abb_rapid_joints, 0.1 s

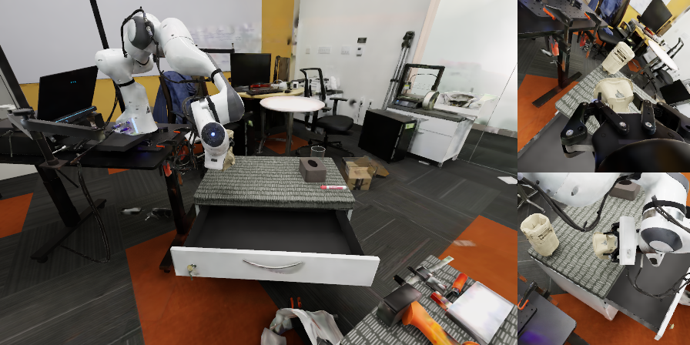R joints -23 60 -18 -77 42 82 -16, 490 -185 201, -26 80 -53, 72 53 44, 71. Camera 817 -1062 598, -15 87 -47, 99 17 0
MoveAbsJ [-22.9,60.2,-18.2,-77.4,42.4,81.6,-15.9], vmax, fine, tool0;
g_MoveTo 71.2;

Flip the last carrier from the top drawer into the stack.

MoveAbsJ [-23.0,60.6,-18.1,-76.9,42.0,81.8,-15.8], vmax, fine, tool0;
g_MoveTo 70.2;
